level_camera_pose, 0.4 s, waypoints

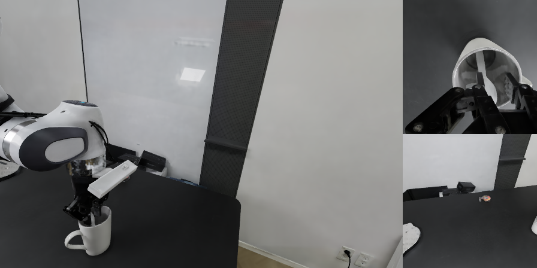R -276 434 387, 0 100 0, -25 0 -97, 31. Camera 566, 4 32 95, 99 -13 0
R431609347500600500475500403031

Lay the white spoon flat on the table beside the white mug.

R429613349499600500474500403031
